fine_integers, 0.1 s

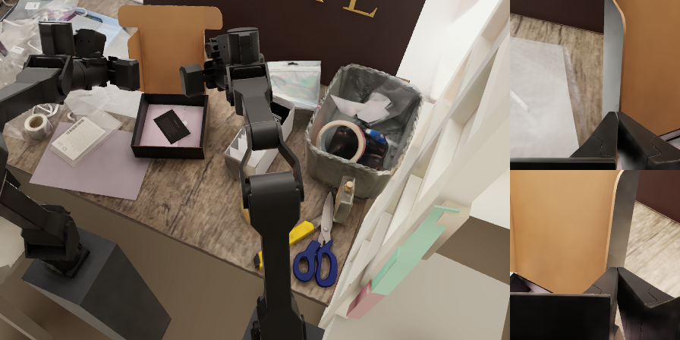R 474 121 144, 48 73 -49, 75 -63 -21, 0. L 403 297 146, 82 -15 -56, -1 -97 24, 0. Camera -137 -240 882, 47 19 -86, 38 -92 0
47435,12058,14377,-21448,-8372,-10923,0,40315,29723,14616,25904,1459,13483,0

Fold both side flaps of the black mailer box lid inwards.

47412,12089,14304,-21486,-8346,-10897,0,40364,29717,14589,25913,1458,13499,0
